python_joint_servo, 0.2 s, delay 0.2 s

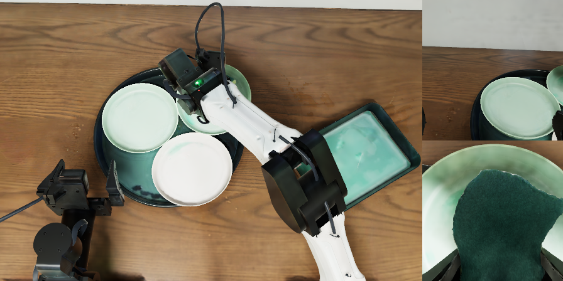R joints 38 131 106 -46 26 41, 453 9 74, 50 -18 -85, -12 -98 13, 53. L joints -1 2 2 -8 -1 -1, 242 250 175, 99 1 -14, 1 -100 2, 95. Camera 29 16 901, 35 0 -94, 2 -100 1
right.servo_j([0.658, 2.295, 1.850, -0.800, 0.462, 0.708])
right.gripper.move(0.053)
left.servo_j([-0.020, 0.033, 0.038, -0.147, -0.019, -0.017])
left.gripper.move(0.095)

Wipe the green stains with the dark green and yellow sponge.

right.servo_j([0.698, 2.483, 2.179, -1.087, 0.606, 1.178])
right.gripper.move(0.012)
